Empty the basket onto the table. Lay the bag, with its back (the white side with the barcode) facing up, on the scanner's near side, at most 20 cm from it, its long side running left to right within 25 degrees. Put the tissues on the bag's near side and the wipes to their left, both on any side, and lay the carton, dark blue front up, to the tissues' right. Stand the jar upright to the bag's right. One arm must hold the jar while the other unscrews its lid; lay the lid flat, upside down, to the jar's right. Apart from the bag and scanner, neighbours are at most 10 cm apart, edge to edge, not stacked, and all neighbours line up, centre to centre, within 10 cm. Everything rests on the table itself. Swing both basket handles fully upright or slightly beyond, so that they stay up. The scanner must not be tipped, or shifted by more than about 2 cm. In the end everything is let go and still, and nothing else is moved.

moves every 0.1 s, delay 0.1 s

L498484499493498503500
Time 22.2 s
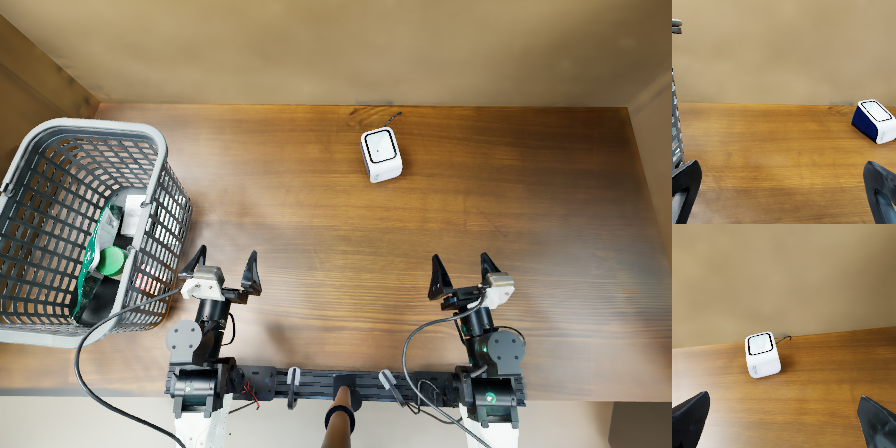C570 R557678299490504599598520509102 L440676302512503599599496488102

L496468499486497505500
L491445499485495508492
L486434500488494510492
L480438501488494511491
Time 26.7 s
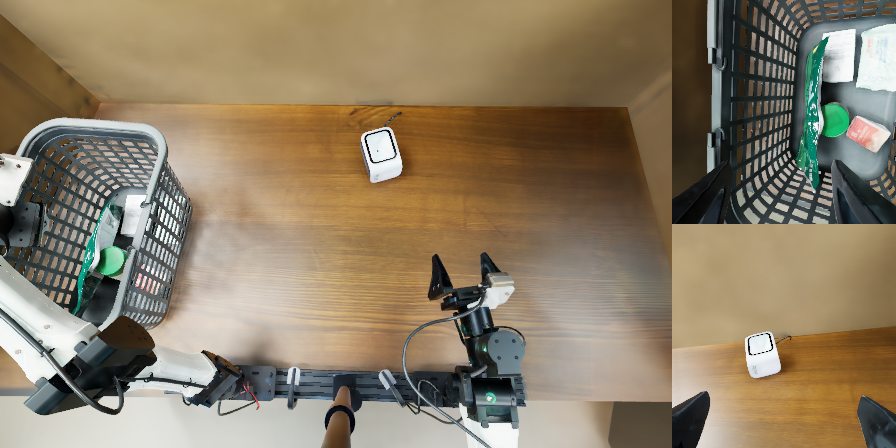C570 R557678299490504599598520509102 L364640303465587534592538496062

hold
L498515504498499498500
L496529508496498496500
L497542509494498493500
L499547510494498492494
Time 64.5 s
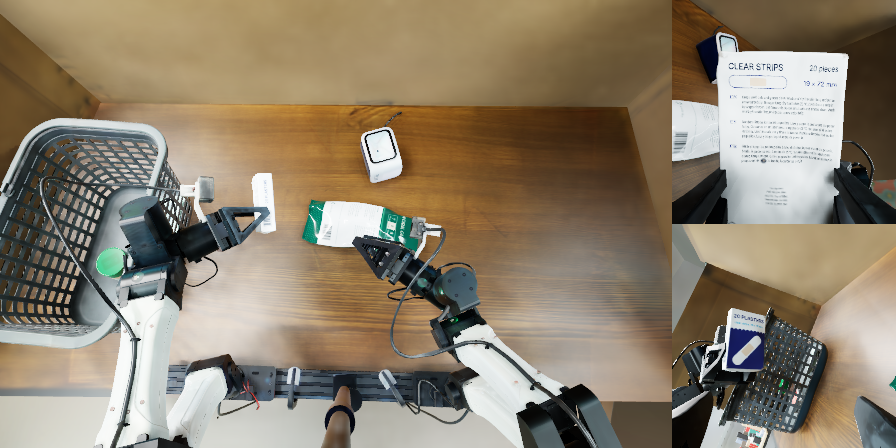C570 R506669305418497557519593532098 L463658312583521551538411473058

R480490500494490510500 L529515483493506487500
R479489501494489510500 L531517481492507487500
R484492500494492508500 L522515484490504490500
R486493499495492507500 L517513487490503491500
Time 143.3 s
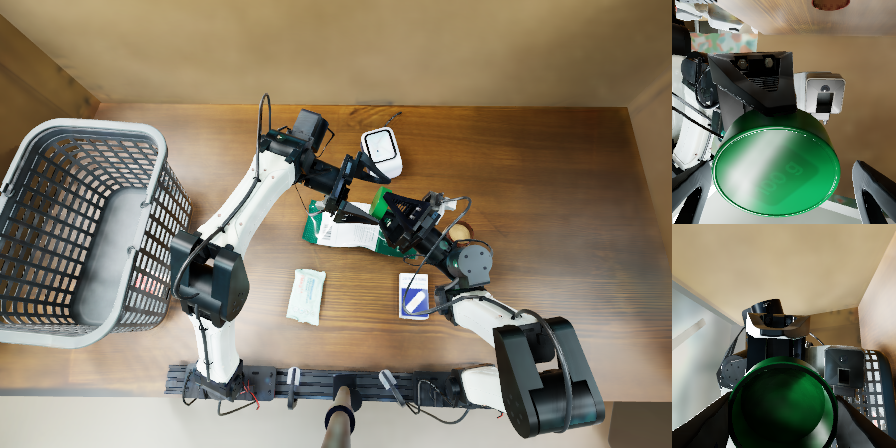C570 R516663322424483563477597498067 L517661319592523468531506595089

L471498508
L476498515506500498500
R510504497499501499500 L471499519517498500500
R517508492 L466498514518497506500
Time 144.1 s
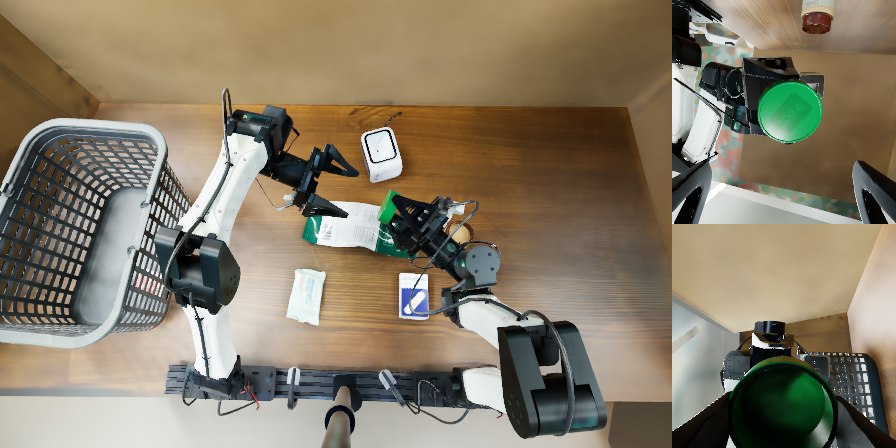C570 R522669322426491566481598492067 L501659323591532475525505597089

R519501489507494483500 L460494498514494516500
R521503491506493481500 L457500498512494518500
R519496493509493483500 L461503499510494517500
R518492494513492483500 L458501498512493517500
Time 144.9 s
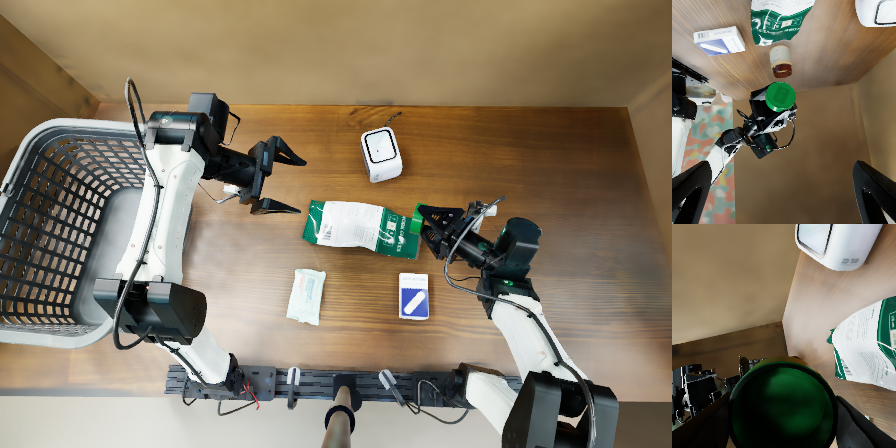C570 R539681320426526563514596477067 L478653323582558500512484598089

R522494499514492482500 L457501498511493517500
R524494502515491481500 L455499497511493518500
R526501502511492481500 L454498496511494518500
R526502503510493482500 L455499497510494518500
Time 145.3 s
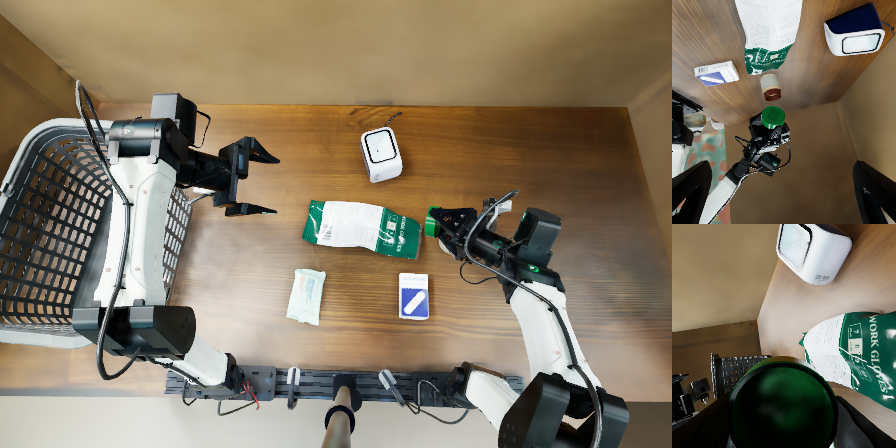C570 R548683319429539559531592477067 L466651323573567513507474596089

R528502505510493481500 L454498497510494518500
R530505504508494480500 L452496496510494519500
R531506505507494481500 L453496496510494518500
R531507504506494481500 L452493496511494519500
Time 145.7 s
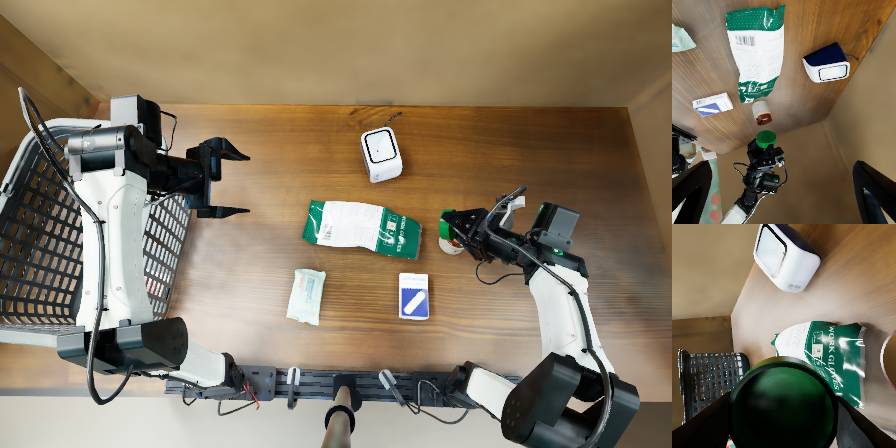C570 R556686319434551555548585479067 L453650323562574525504465593089

R532508504505494481500 L451491495511494519500
R533508504505495481500 L449490494510494520500
R532509504504495482500 L448489495510494520495
R531509502502495482500 L448487495510495520495
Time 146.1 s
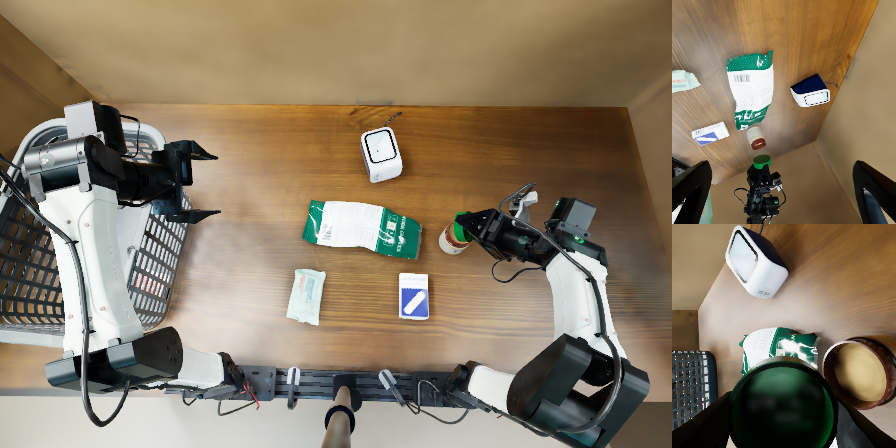C570 R566689319442563552564575481067 L440648322550579537503456590088

R531510502501496483500 L447486494510495520500
R524506502501497487500 L459488494507497517500
R523507501501497488500 L460489493506497517500
R524508501500497487500 L457489492506497517500
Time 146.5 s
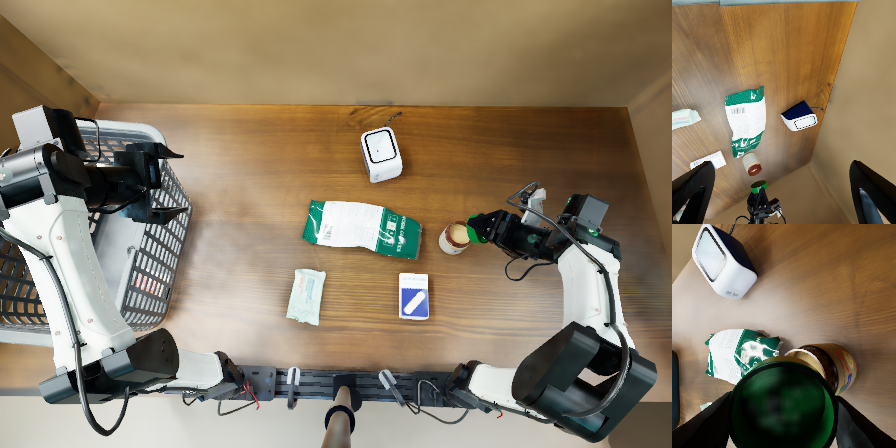C570 R574693319451572549576563482067 L427645322537581546504449586085

R528510502499497486500 L449488491506496518500
R523507501499498489500 L459490492505497516500
R522508501499498488500 L459495491503498515500
R523509501499498488500 L456499489501499515500
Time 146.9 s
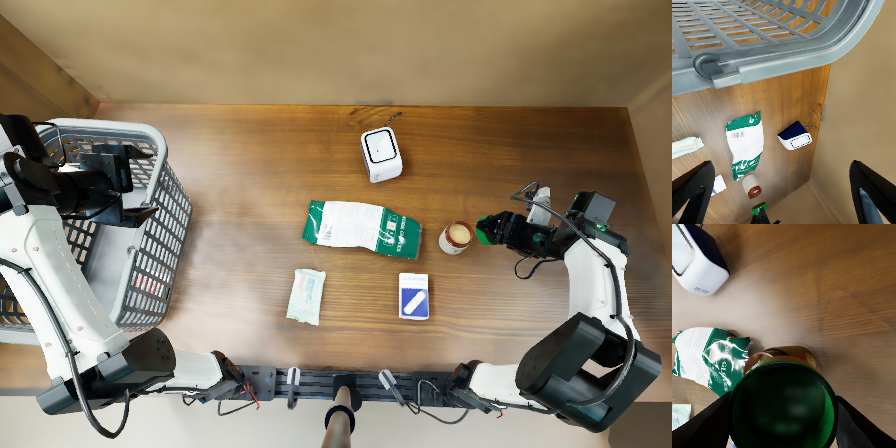C570 R582696319460580545584552483067 L415642320526581553506444583085

R526511502498497486500 L448499488501498516500
R521509502499498489500 L459502491500499514500
R520510502499498488500 L463515490495501511500
R521511503499498487500 L463524487493502510500
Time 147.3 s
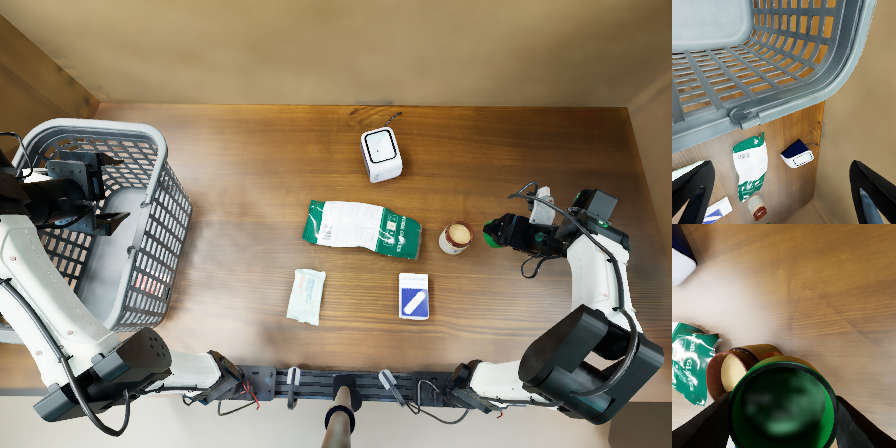C570 R587700318469586541590540485067 L404641317517581556510442581085

R523514504499498486500 L458532484490503509500
R517510503499498489500 L467529487491502507500
R514512503499498489500 L473534486489504506500
R513515504499498488500 L477539483488504505500
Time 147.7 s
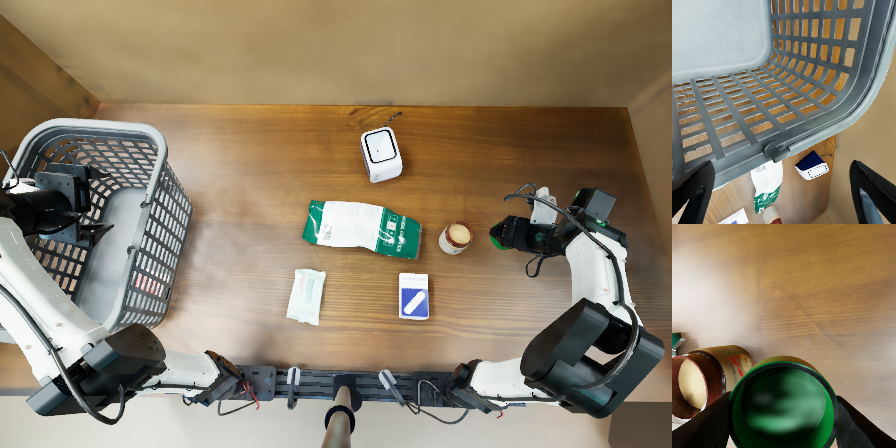C570 R594703318480590538595527486067 L395647314514584552514447583085

R513519503497498486500 L474545481486504505500
R506519499496498490500 L477537484488504504500
R503524496495498491500 L480538484488504504500
R503527496495498491500 L481542482487504503500
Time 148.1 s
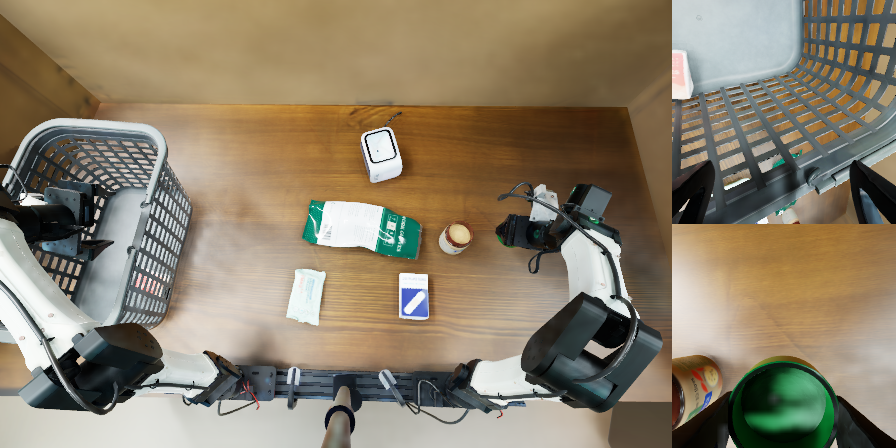C570 R599707321493593537598513487067 L391657310515589543518455587085

R502530496495498490500 L481547479485505503500
R500525495495498492500 L482538482487504503500
R498522493496499496500 L484539482487504503500
R497521494 L485542480486505502500
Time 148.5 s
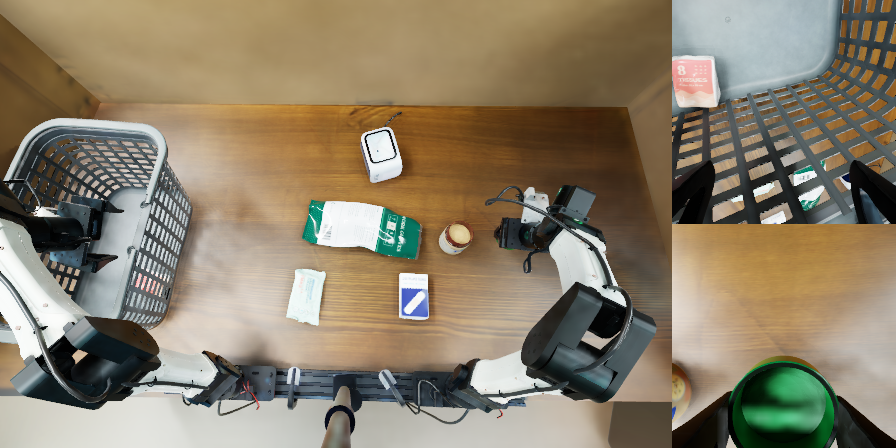C570 R601713321502594534599502489067 L388668305517593533522464591085

R496522495 L486548477484505501500
R494519494 L486540480486504502500
R493518495 L487540480486504502495
R493517496 L488542479486505502495
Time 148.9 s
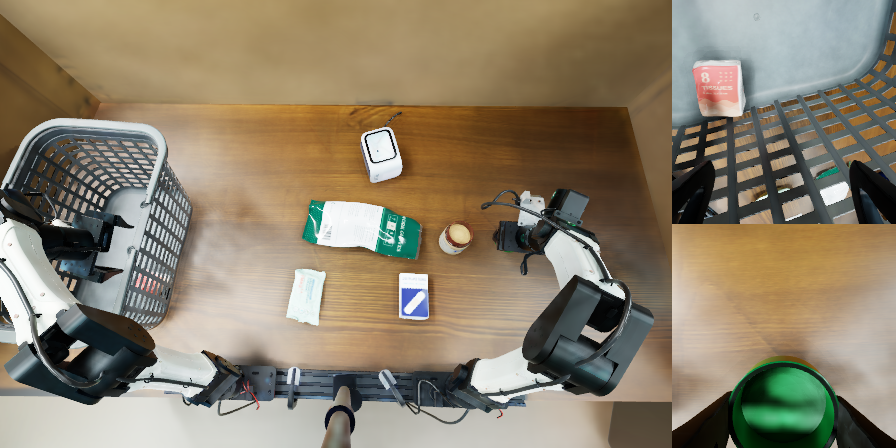C570 R601717321504594533599500489067 L387680301520595522525473593084

R493519495 L489548477483505501500
R493517495 L490540479485505501500
R493513495 L490539480485505502500
R493509496 L491542480484506502500
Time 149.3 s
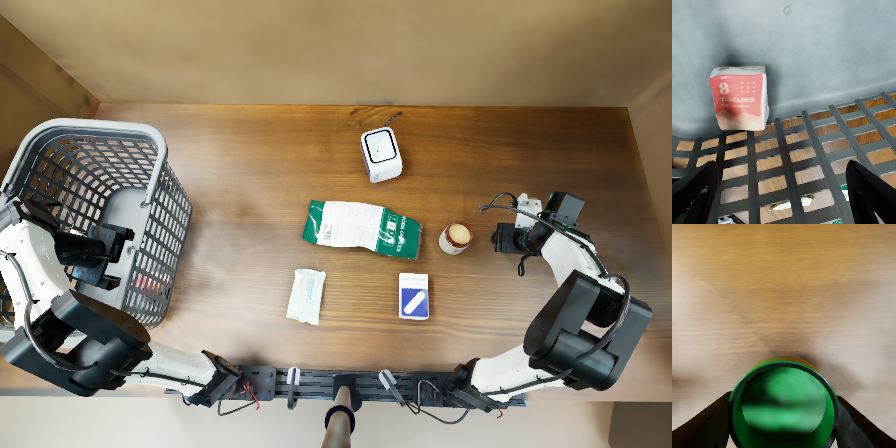C570 R601720321504594533599500489067 L386691297522597511529483594081

R493507496 L493548478482506501500
R493507496 L494540480484506501500
R493507496499499501523 L494524485488505502500
R494506497499500501523 L493512489492503503500
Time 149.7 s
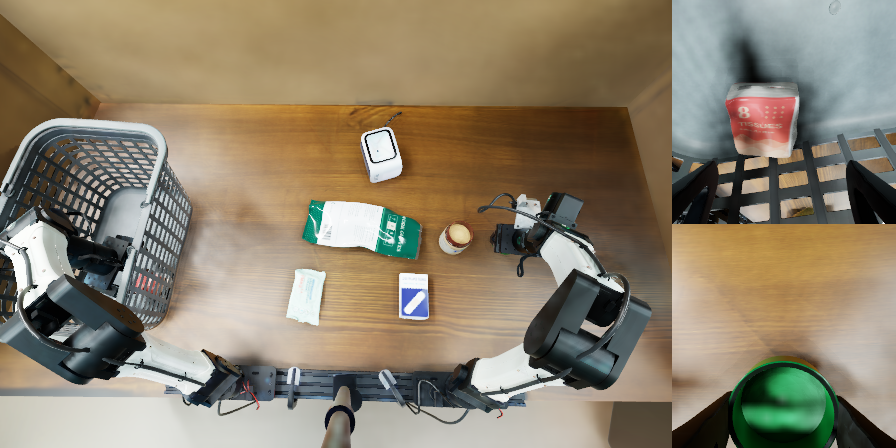C570 R601721320503594533599500489072 L385702293523597499532494595081

R496503498500500501512 L493508492494503503500
R498502499 L494508493495503502500
L495508494495502502500
L495508494495502502500
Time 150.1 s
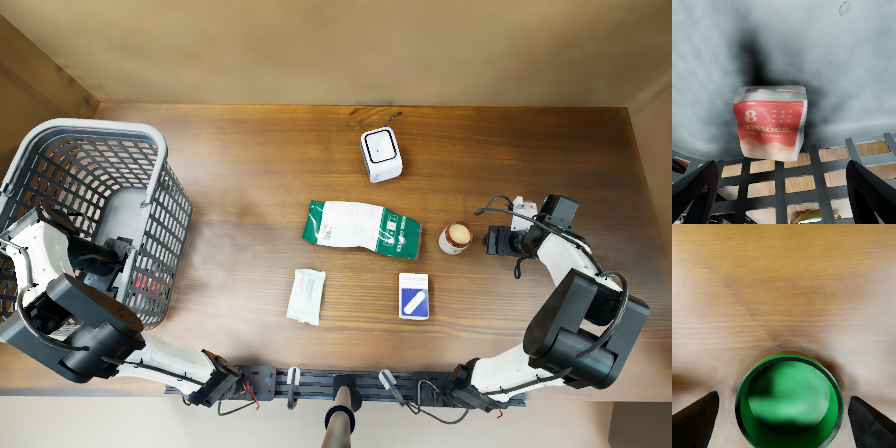C570 R600722320503595532600500490089 L385703292522597497533496594081

L496507495496502502500
L497504496497502501500
R500486498 L499502498
R500475497
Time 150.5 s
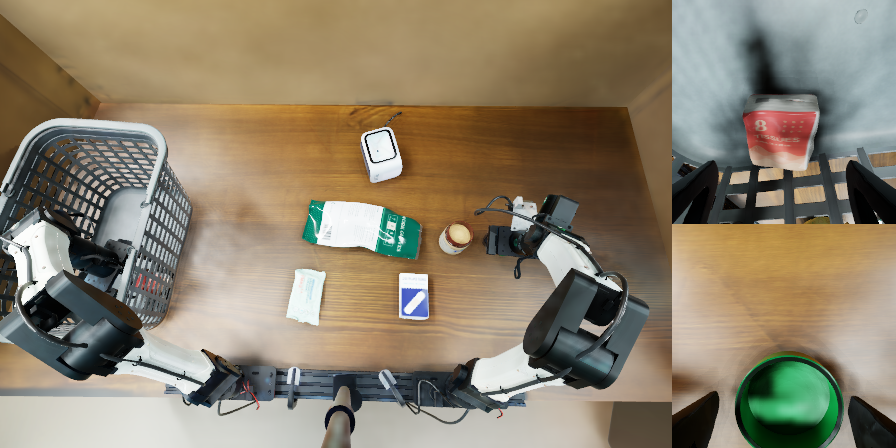C570 R600723320503595532599500490089 L383704291520598493534500594080

R501465498
R506463508505500498500
R508461512507500497500
R507465509506500497500
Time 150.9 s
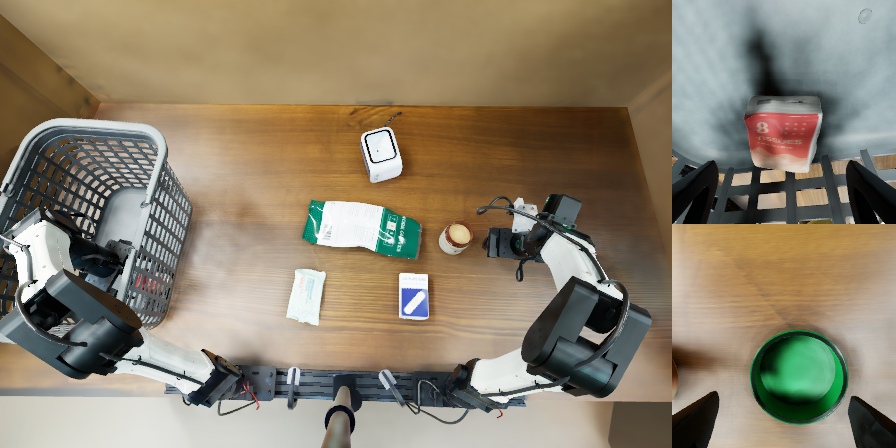C570 R598719316500596528599502490089 L383705291520598492535500594080

R506466506505500498500
R507466508506501498500
R507468508506500497500
R506470508506500498500
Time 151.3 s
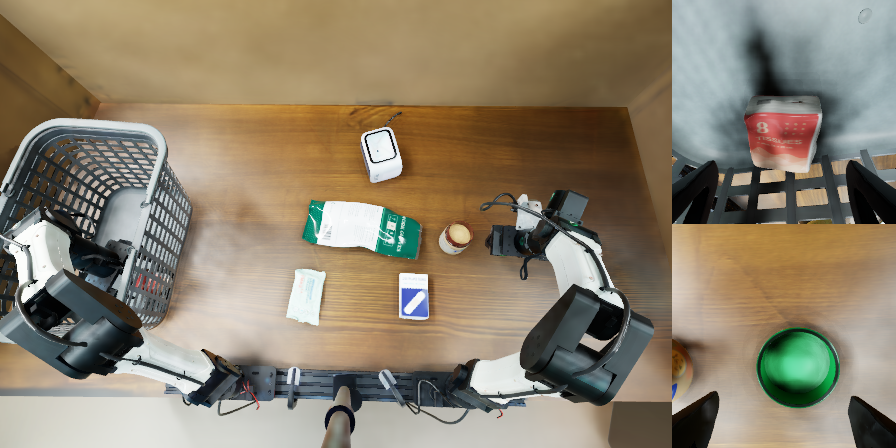C570 R598714316500596527599502490089 L383705291520598492535500594080

R506471507505500498500
R506471508506500498500
R506471508506500497500
R505474507506500498500
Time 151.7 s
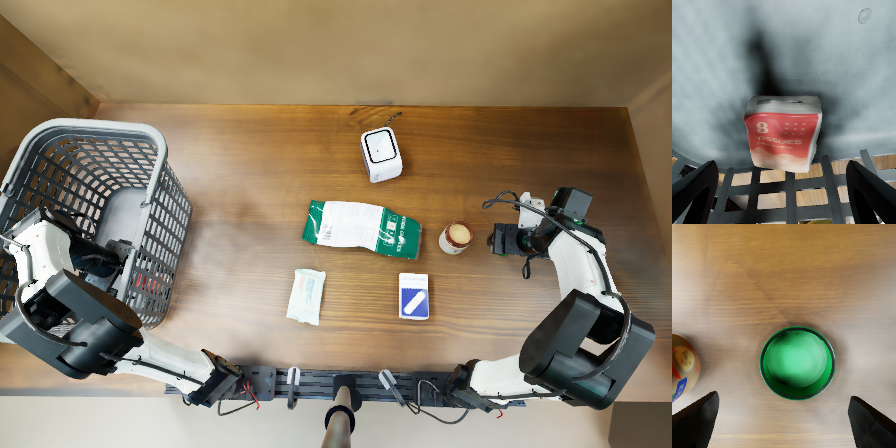C570 R598711316500596527599502490089 L383705291520598492535500594080

R506477507506500498500
R505479507505500498500
R505480507505500498500
R505480507505500498500
R506480507505500498500
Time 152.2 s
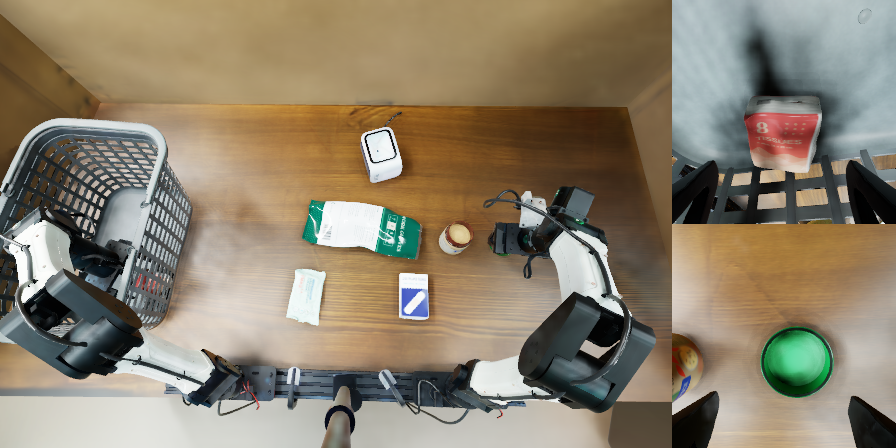C570 R598710316501596528599502490089 L383705291520598492535500594080

R505483506505500498500
R503490503
R501496500
hold
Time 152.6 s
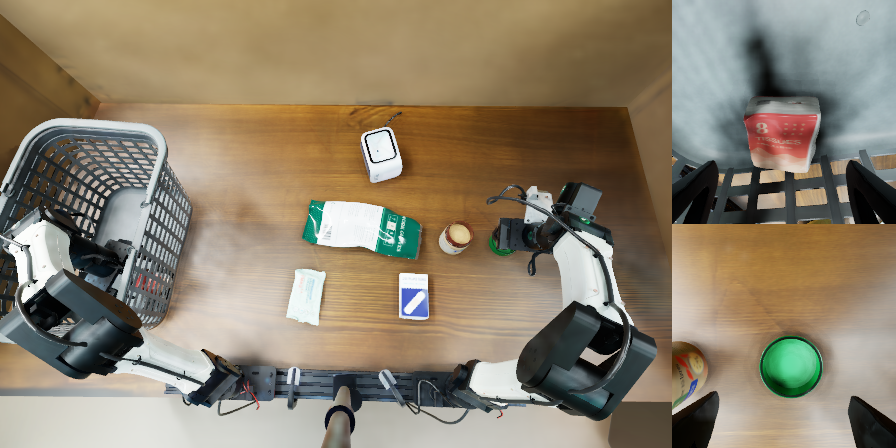C570 R599705318503595532599500490089 L383705291520598492535500594080

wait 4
L505503497
L509506495
L511511494
L511514493
L508514494
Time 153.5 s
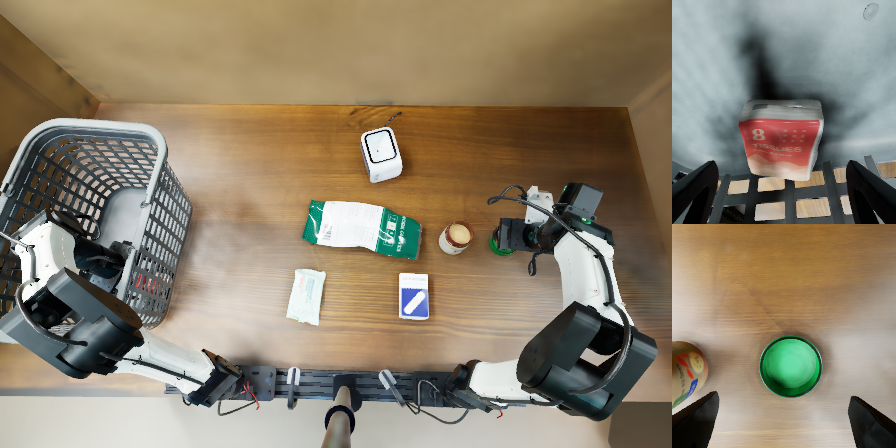C570 R599705318503595532599501490089 L384708291520598492536500593080

L508514494
L508509494
L508509494
L507510494
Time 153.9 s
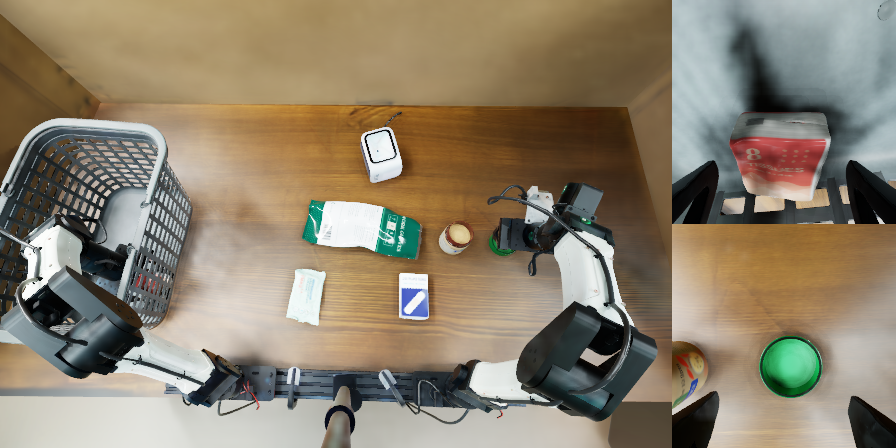C570 R599705318503595532599501490089 L385712291519598493536500593080

L507511494
L507510494
L507510495
L506511496
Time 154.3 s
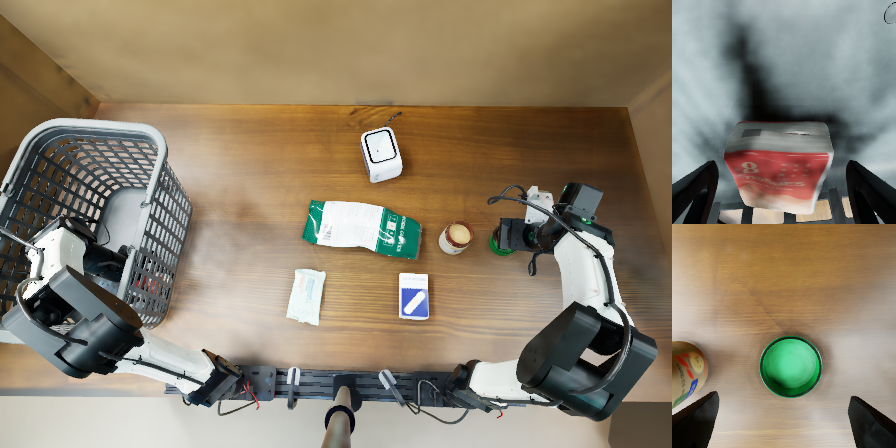C570 R599705318503595532599501490089 L384714291518598494536499593080

L505513496498499498500
L506511495498498498500
L507507494498498497500
L507505494498498497500
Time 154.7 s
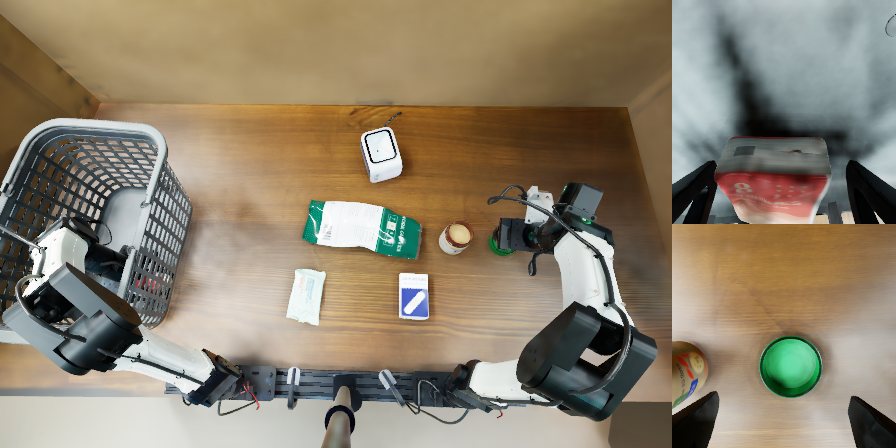C570 R599705318503595532599501490089 L384716292518598494536499593080

L507505494498498498500
L506504495498498498500
L507504494498498498500
L505503495
L504502497
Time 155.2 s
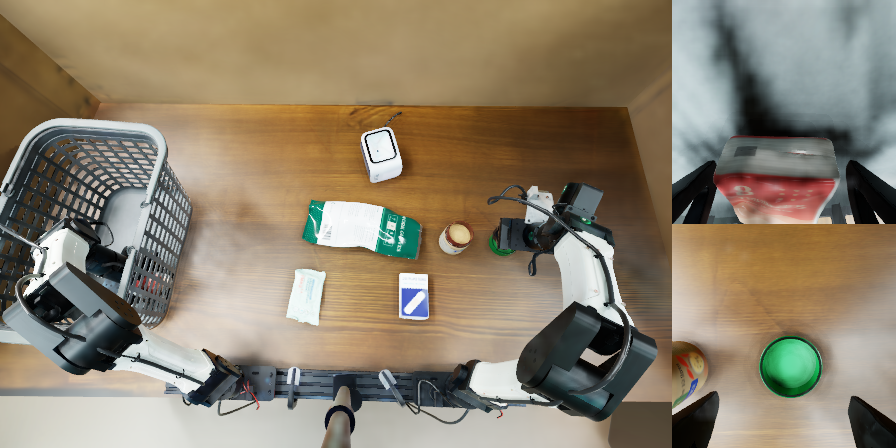C570 R599705318503595532599501490089 L385717291519598493535500594080

hold
hold
hold
hold
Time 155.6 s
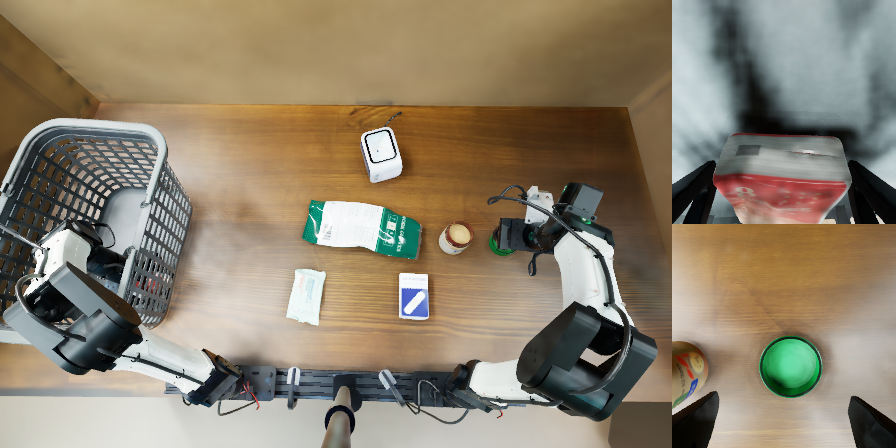C570 R599705318503595532599501490089 L386717290520598492534501594080

L500499500501501500495
L500499500501501500495
L500499500501501500490
L499499501501501500490
L499499501501501500490
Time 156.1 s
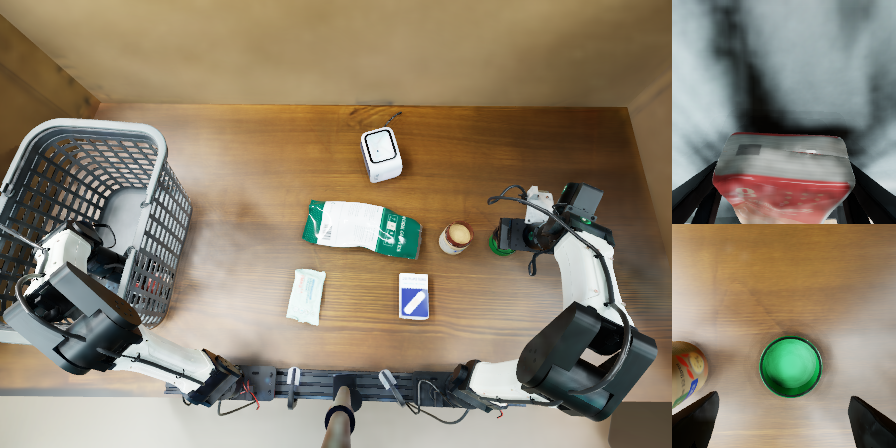C570 R599705318503595532599501490089 L386717290520598492534501594070

L499499501501501500490
L499499501500501500490
L499499501500501500490
L499499501500500501490
